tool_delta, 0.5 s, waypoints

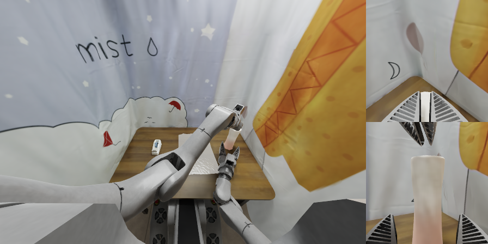R 338 592 468, 44 0 90, 90 0 -44, 97. L 371 447 538, 59 57 57, 69 1 -73, 14. Base. Camera 696, 0 63 78, 100 0 0

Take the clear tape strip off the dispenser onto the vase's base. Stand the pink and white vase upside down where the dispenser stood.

R501502500500500500501 L496499506500501500493 B500500500
